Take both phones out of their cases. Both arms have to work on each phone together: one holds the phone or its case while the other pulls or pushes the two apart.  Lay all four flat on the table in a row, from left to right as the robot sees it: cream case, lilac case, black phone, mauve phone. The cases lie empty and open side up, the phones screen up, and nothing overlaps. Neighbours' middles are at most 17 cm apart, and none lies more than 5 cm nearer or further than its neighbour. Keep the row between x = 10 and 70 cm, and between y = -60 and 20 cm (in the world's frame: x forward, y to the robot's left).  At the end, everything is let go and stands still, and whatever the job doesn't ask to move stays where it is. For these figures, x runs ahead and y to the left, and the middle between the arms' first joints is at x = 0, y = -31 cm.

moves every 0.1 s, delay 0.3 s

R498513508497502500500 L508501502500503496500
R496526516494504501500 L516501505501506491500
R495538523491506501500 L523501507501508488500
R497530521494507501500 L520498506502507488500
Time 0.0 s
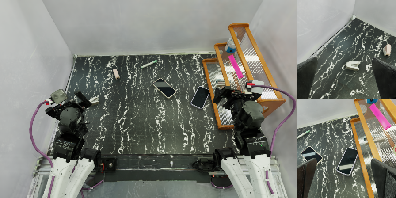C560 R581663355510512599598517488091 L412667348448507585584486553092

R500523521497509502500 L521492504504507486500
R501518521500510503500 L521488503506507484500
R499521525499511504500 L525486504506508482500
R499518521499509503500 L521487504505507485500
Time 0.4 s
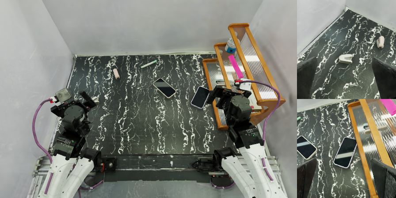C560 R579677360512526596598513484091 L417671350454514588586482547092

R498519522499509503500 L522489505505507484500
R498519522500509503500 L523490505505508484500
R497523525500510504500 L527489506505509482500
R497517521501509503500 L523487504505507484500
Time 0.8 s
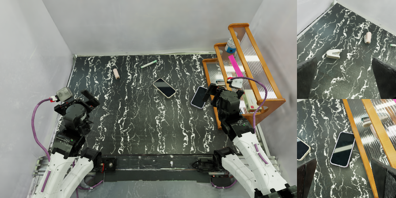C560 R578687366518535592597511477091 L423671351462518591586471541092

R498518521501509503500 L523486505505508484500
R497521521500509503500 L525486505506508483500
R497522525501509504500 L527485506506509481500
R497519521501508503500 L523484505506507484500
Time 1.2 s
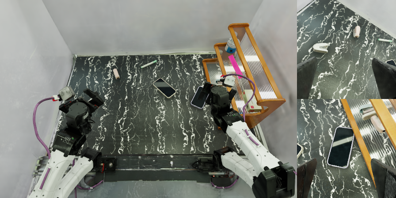C560 R577698372524542587595509470091 L429672353471521593585461535092

R497520520501508503500 L524484506506508483500
R497519520502508503500 L526482506506508483500
R496526523501508503500 L529481507507510481500
R496519519501507502500 L525481507507508483500
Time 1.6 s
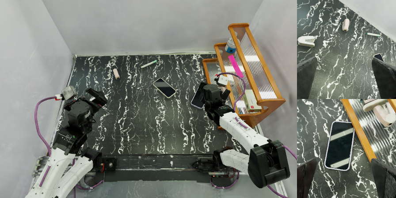C560 R576709377528549582593508464091 L435673354480524595582452529092

R496518520503507502500 L525480507508508482500
R496516522504507502500 L527481508508508481500
R495521526504508502500 L529482509507509481500
R495515523504507502500 L526485508506508483500
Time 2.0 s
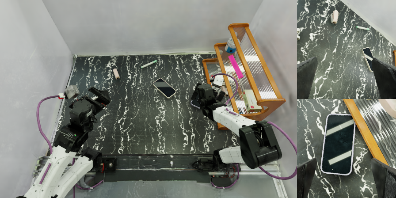C560 R575721381532556577591505459091 L441673356490526596578442524092

R496498521507506502500 L529489508505510482500
R496482520510504503500 L530490508506510481500
R496476519511504502500 L531489508506510481500
R497478516510503501500 L524487507506508485500
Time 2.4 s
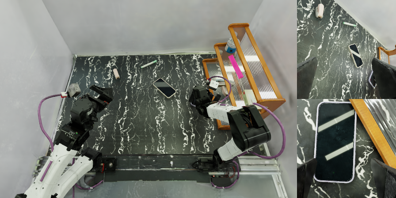C560 R574733383535561571589501455091 L447672358500525597571432517092

R498480514508503501500 L522485506506507486500
R498481513508503501500 L520484505506506486500
R498483512507502501500 L518486504506506487500
R499488508505502500500 L517487504505506488500
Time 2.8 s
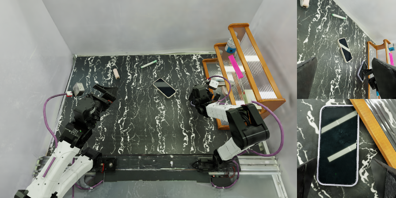C560 R574732385535560572589504454091 L453673359510524597564424512092

R500493503503501500500 L516487503505506489500
R500496501 L515486504505505489500
R500498500 L515486504506504489500
L512487503505504490500
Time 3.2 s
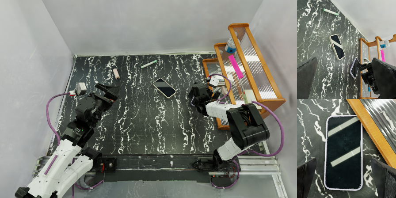C560 R573729388536556575588507452091 L457673361516522596558419509092

L510487502505503492500
L507486501505502494500
L504486501505501495500
L504487500505501495500
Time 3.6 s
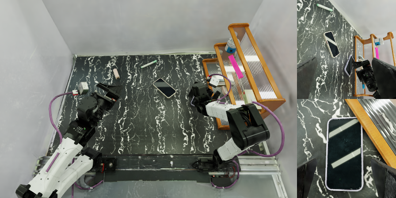C560 R574728388537555575587508452091 L460673361521521596553416507092

L504488500505501495500
L503489500504501496500
L502492500503501497500
L501494500
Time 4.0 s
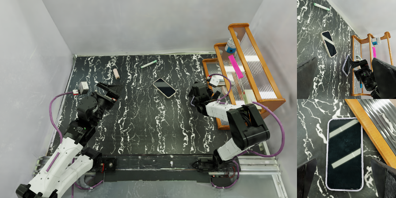C560 R573728388537555575587508452091 L461672362522519596552414505092

L500497500
hold
hold
hold
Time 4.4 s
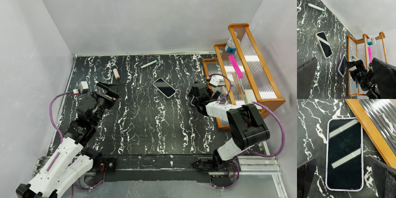C560 R573728388537555575587508452091 L462670362523516596549413502092

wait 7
R497509497496499499500
R495517496493499498500
R495517496492499498500
R496522496491499497500
R498521498491500497500
R498519500492501498500
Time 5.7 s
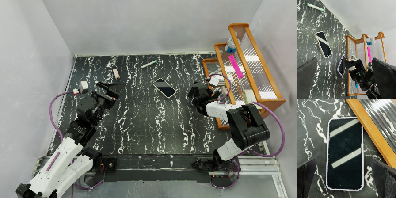C560 R573729388536555575588507452091 L462669362524516596549413502092

R498517500493501498500
R498514500494501498500
R499514499494500498500
R499513500494500498500
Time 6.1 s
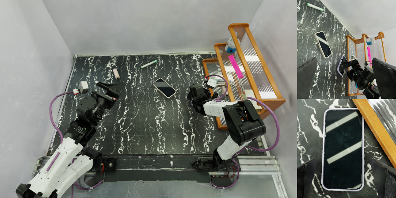C560 R573734387537559572588502453091 L462669362524516596549413502092

R500514500494501498500
R499513500495501498500
R500511499495500498500
R500508499496500499500
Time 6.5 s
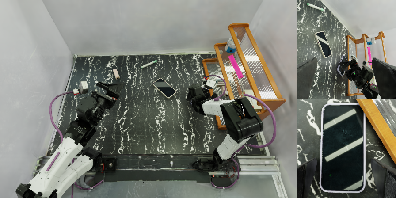C560 R572736387538561570588500453091 L462670362524516596549413502092

R500506499497500499500
R500506499497501499500
R499506499497500499500
R500506499497500499500
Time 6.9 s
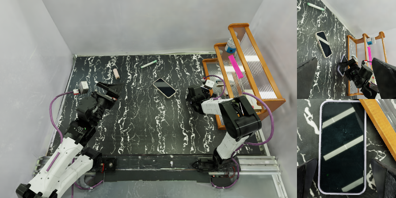C560 R572738387538562569588499453091 L462670362524516596549413502092

R500505499497500499500
R499504499
R500503498
R500504497
R501504496
R501503497
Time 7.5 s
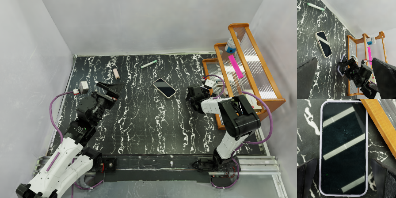C560 R572739388538562568588498453091 L462670362524516596549413502092

R501503497
R501503497
R501503497
R501503497
R501503497
R501503497
R501503497
R501503497
R501503497
R501503497
R501503497
R501503497
R501503497
R501503498499500500460
R501502498499500500460
R501502498499500499460
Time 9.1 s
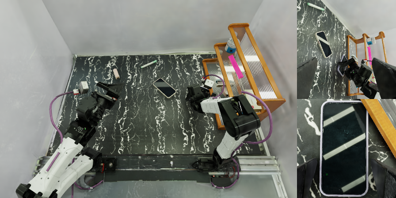C560 R572739388538563568588498452091 L462670362524516596549413502092

R502502498499500499460
R502502498499500499460
R502502498499500499460
R494501493499497499490
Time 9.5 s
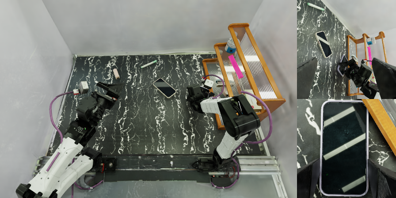C560 R572739388538562568588499452075 L462670362524516596549413502092

R487501489499495499490
R480499485499492500490
R475498482500490500490
R475484483504490503490
R476470487508490506490
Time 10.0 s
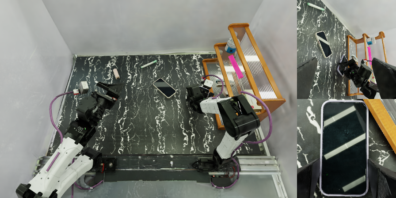C560 R570739387538562569588498453075 L462670362524516596549413502092

R481465493509492507490
R482452503514493509490 L510500502501503495500
R479440512519494512490 L521500505501507490500
R479438516521495512490 L525500506501508487500
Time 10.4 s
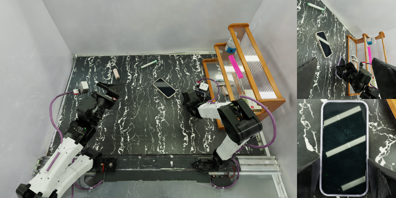C560 R564738380532563570592496461075 L462670362524516596549413502092

R475433517521493514490 L532502508501511483500
R473433518519492515490 L536502508502513481500
R476439518517492514490 L532498506503512482500
R470433521515490517490 L534494505504513480500
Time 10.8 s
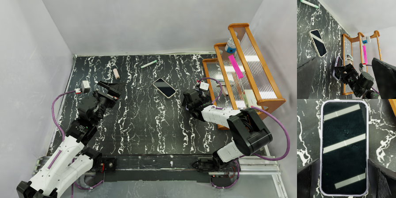C560 R560730378524562575594503467075 L465670363528514595543410500092

R465426525515487520490 L535490505505513478500
R469430527515490518490 L528488502505511482500
R474434526516492516490 L521489500505509485500
R475434524514491517490 L523488500505509484500
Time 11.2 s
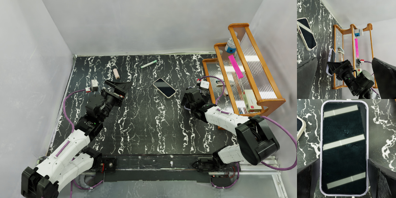C560 R556724377514563577596510475075 L474673367539512591531405499092

R471429525512488519490 L530490502505512480500
R474430526513490518490 L526496502503510484500
R479434526516493515490 L517495498503508488500
R483444521516495513490 L509489494504505491500
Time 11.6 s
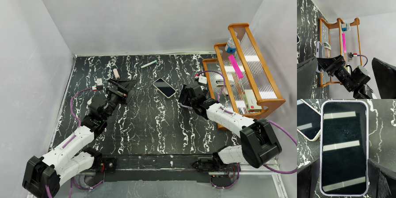C560 R549717378500566575597519483075 L480671368547503588517402494092

R479439520514491515490 L517482496506508486500
R472425524513488519490 L527489500505511482500
R474424528515489518490 L525495500503510485500
R479432527517493515490 L516495497503507489500
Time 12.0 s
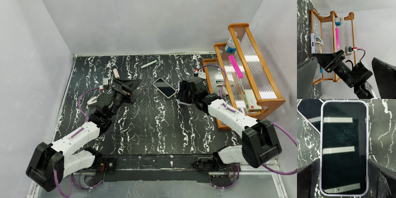C560 R545712379490568573596526489075 L486673370552499585507400494092

R483447521515494512490 L507484493505505490500
R479446519512491514490 L514482495506508485500
R472432523512487518490 L525490499504511482500
R474429526514489518490 L524496500503510485500
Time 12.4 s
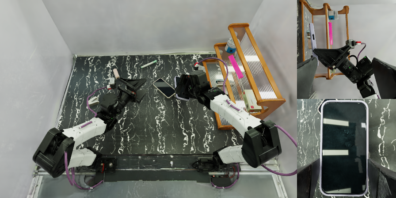C560 R540703381478566572594535496075 L492675372557494582498400495092

R479434525517492515490 L516491496503508488500
R484444519516494512490 L507475493507505488500
R480441518513491514490 L513469495509507485500
R475432521513488517490 L520477499507509484500
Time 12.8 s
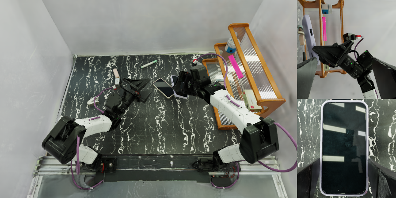C560 R536699382468567567591542501075 L497678374562490578488401497092

R477431523515490516490 L520483500505508487500
R478431522516490517490 L518483498505508486500
R484441517516492514490 L510476495506506488500
R483441517515492514490 L510472496507506489500
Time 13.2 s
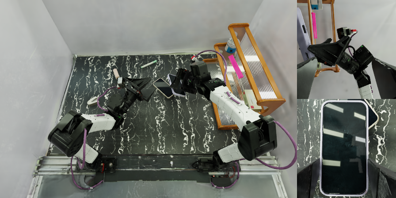C560 R532695383460568562588547505075 L501676374564482575479402495092

R483440518515492514490 L509475497506505491500
R482437519515492514490 L509476497506504493500
R483437519516493514490 L509481497505504494500
R486440517516493513490 L509485497504503495500
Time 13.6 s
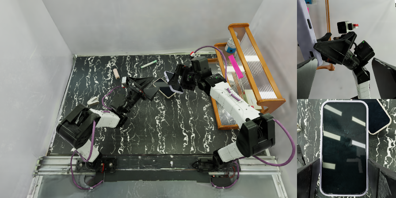C560 R529691383452566558584553510075 L504675375565476572471404494092

R487442516516494513490 L508486497504503495500
R488443516515494513490 L508486497504503495500
R488443516516494513490 L507485498504503495500
R489443516516495512490 L506485498504503495500
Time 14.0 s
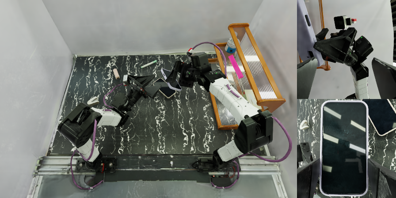C560 R526687384446564555581557513075 L506672375566472570468405492092

R491446515517496511490 L505487497503503496500
R492448515517497511490 L504489496503502497500
R493450515517498510490 L504490496503502497500
R494450515517498510490 L504490496503502497500
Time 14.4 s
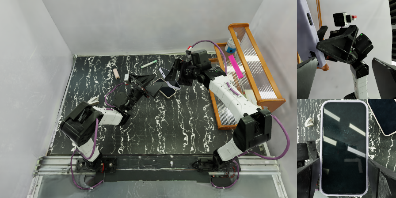C560 R524685385443563552579560515075 L507671376566470569467406492092

R494450515517498510490 L504490496503502497500
R494450515517498510490 L503491497502502497500
R494453515517499509490 L502494498
R494460513515499508490 L501497499
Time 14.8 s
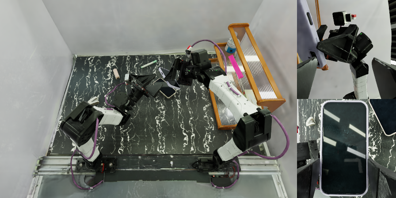C560 R524685385442563552578560515075 L507670375566469569466406491092

R495468510513499506490
R496474508511499505490
R498480507509500504490
R498487506506501502490
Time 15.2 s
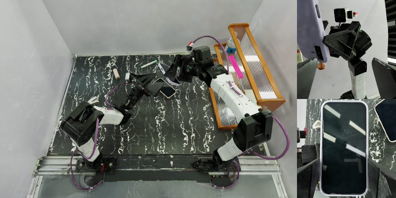C560 R523679387438557554575563520075 L508668375566466567463408490092

R499495505503501501490
R500501503
R500503502
R500504501
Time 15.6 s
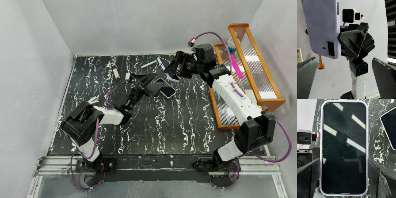C560 R522672388436550558573564526075 L508668375566466567463408490092

R500505501
R501505501
R501505501
R501505501
R501505501
R501505501
R500504501
R500504500
R500504500
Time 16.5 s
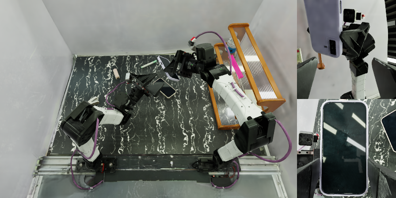C560 R522672388436549559572564526075 L508668375566466567463408490092

R500504500
R499504500
R499504499 L504496503501500500500
R500503499 L508490505503501499500
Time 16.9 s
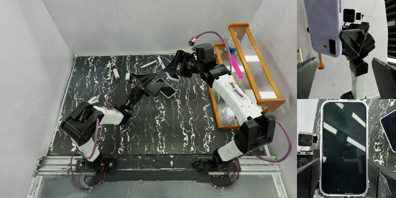C560 R523672389436549559573564526075 L508668375566466567463408490092

L511488506503501498500
L510489505503501498500
L512488504503502498500
L514483505504502497500
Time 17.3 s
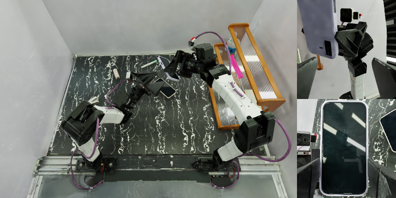C560 R522672389436549559573563526075 L509665376566464566462408488092

L517478506505502496500
L518478505506502496500
R499501498 L512483502505502497500
R494501494499497501490 L507483498505501497500
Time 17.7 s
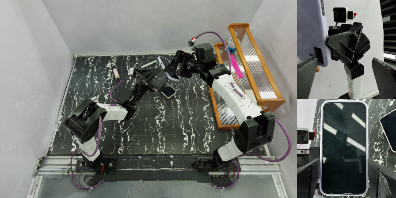C560 R523672389437549560573563525075 L513661378566460563459410486092

R492500492499496501490 L502485495504501497500
R495500494499497501490 L499490496503500498500
R498501497 L498492497
L498492498
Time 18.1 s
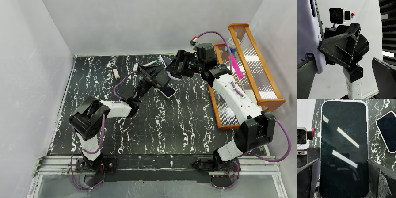C560 R524672390438549561574563524075 L518658379566457561457411485092

L498492498
R502501501 L498493498
R502501501 L498493498
R502501501 L498493498
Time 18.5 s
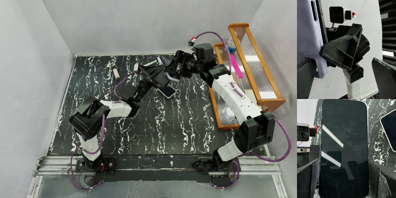C560 R522672389436549559573564526075 L518658379567457561457411485092

R502501501 L498494498
R502501501 L498494498
R502501501 L498495498
R502501501 L498496499
R502501501 L499497499
R502501501 L499497499
R502501501 L499498499
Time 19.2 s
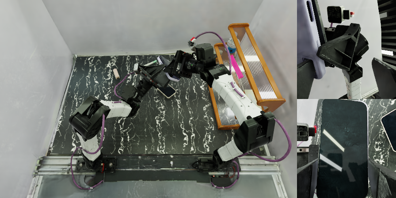C560 R522672389436549559572564526075 L518657379566456561456412483092

R502501501
R502501501
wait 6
L497503499499500501500
L494507498498499501500
L491511497497499502500
L489515497496499503500
L487518496495499503500
L487520498495498504500
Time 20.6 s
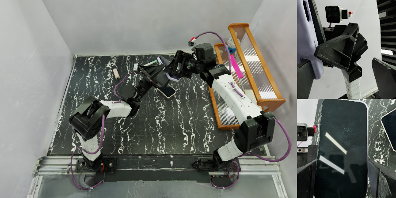C560 R522672389436549559572564526075 L517657378566455560456412483092

L481530497492497506500
L474542497489496509500
R499497501 L473544498488497509500
R499497500 L471544503486498514500
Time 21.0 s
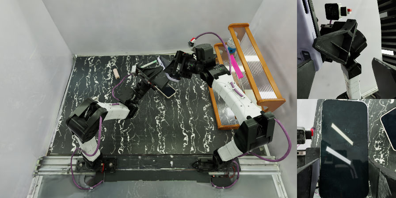C560 R522673388436550558573564524075 L515658376566457561457411483092

R499497500 L471544506484501518500
R494504495503499498490 L469546509480504524500
R489513490504499496490 L468548510478506528500
R484522484506500493490 L473554509475508531500
